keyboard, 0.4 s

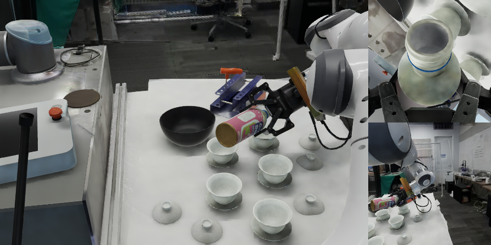R 150 600 897, -87 43 -24, 49 66 -57, 66. Camera 732, -2 55 83, 100 4 0

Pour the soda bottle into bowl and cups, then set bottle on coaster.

> x40
